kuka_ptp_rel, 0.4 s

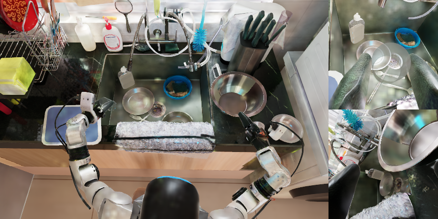R joints -32 -32 -46 3 95 77 -31, 377 -243 148, 92 31 -23, 2 -63 -78, 77. L joints -33 53 21 16 -30 60 -36, 395 322 113, 87 -21 -44, -14 -97 18, 39. Camera -5 -6 862, 47 10 -88, 15 -99 -3

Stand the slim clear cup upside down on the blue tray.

R: PTP_REL {A1 4.34, A2 -7.44, A3 5.24, A4 -0.76, A5 -3.94, A6 -2.27, A7 3.60}
R: GRIP(78.0)
L: PTP_REL {A1 -5.01, A2 5.21, A3 -6.24, A4 9.32, A5 4.54, A6 1.08, A7 -0.45}
L: GRIP(0.0)
